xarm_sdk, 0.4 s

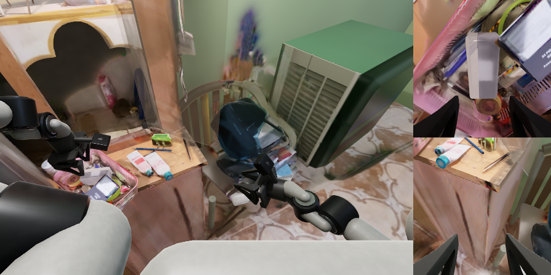R 400 -39 46, 49 77 -40, 84 -53 0, 49. L 425 432 86, 0 -2 -100, -99 -13 0, 51. Base. Camera 66 61 578, 69 1 -72, 0 -100 -1
right.set_servo_cartesian([399.6, -39.0, 45.9, 179.3, -66.7, 58.3])
right.set_gripper_position(460)
left.set_servo_cartesian([425.0, 432.4, 86.3, 179.7, -1.3, -82.7])
left.set_gripper_position(486)
base.move(0.0, 0.0, 0.0)

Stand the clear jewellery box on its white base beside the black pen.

right.set_servo_cartesian([399.9, -39.1, 45.7, 179.4, -66.7, 58.1])
right.set_gripper_position(464)
left.set_servo_cartesian([423.5, 435.0, 76.1, 179.8, -1.3, -82.8])
left.set_gripper_position(487)
